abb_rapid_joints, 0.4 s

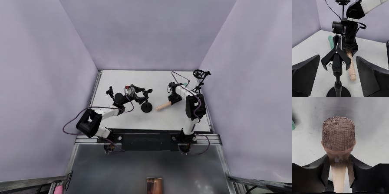R joints 12 107 73 -55 13 78, 323 -235 48, 8 -20 -98, -91 -41 1, 34. L joints -31 82 33 64 37 -9, 289 11 266, 36 -91 20, -93 -37 0, 75. Camera -168 -9 978, 51 2 -86, 1 -100 -1
T_ROB_R: MoveAbsJ [12.4,106.8,72.5,-55.0,12.7,78.2], vmax, fine, tool0;
T_ROB_R: g_MoveTo 34.2;
T_ROB_L: MoveAbsJ [-31.0,82.4,33.3,63.6,37.0,-9.5], vmax, fine, tool0;
T_ROB_L: g_MoveTo 74.7;

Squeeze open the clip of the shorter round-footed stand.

T_ROB_R: MoveAbsJ [12.3,105.9,74.1,-57.2,12.7,78.1], vmax, fine, tool0;
T_ROB_R: g_MoveTo 0.0;
T_ROB_L: MoveAbsJ [-31.6,83.4,34.7,62.5,35.5,-9.5], vmax, fine, tool0;
T_ROB_L: g_MoveTo 75.6;
